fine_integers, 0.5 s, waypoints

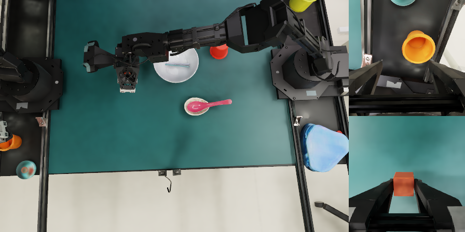R 3 139 50, 1 25 -97, 100 -1 1, 26. L -197 505 114, -1 2 -100, -22 98 2, 67. Camera -276 -12 764, 19 -1 -98, -5 -100 0
276,13863,4999,-21018,-20796,-2726,2562,-19697,50463,11364,3397,-31103,-296,6663

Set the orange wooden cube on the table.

344,13739,4066,-21028,-20818,-2679,1012,-19336,50336,9905,3399,-31103,-298,2587
